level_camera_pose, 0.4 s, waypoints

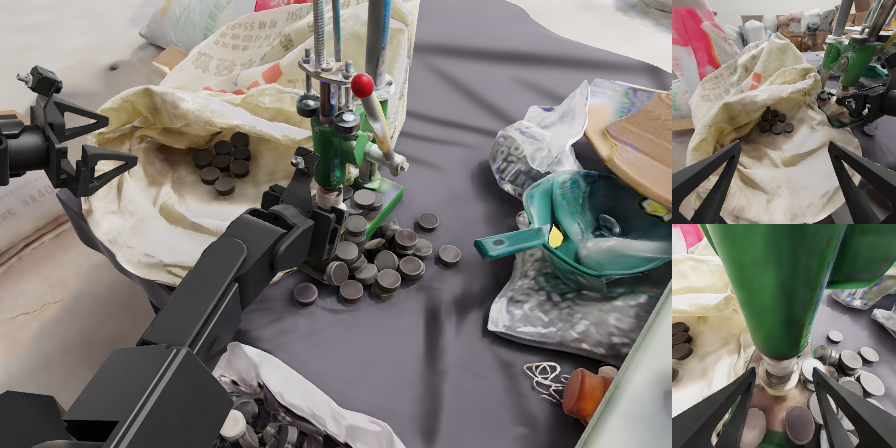R -17 582 548, 43 45 78, 88 -1 -48, 63. L -303 496 594, 75 35 56, 59 1 -81, 99. Camera 665, 0 75 67, 100 0 0
R496645387543545578588499452063 L424624398575535556559501419099

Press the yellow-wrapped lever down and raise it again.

R492634375543545578588499452057
